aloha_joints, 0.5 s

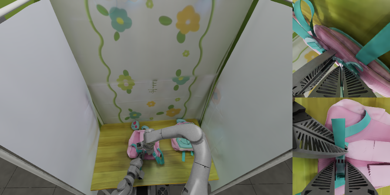R joints 43 -22 -124 -115 78 -59 13, 435 -60 65, 13 -1 -99, 99 9 13, 28. L joints 103 24 30 -137 129 -7 -32, 433 -12 75, 87 -34 -36, 2 75 -66, 3. Camera -46 -18 1259, 68 -2 -73, -2 -100 1
[1.793, 0.422, 0.522, -2.383, 2.253, -0.121, -0.558, 0.03, 0.758, -0.384, -2.159, -2.003, 1.361, -1.024, 0.220, 0.23]

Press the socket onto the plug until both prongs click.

[1.779, 0.405, 0.544, -2.374, 2.273, -0.124, -0.571, 0.00, 0.750, -0.373, -2.151, -1.996, 1.371, -1.028, 0.208, 0.00]
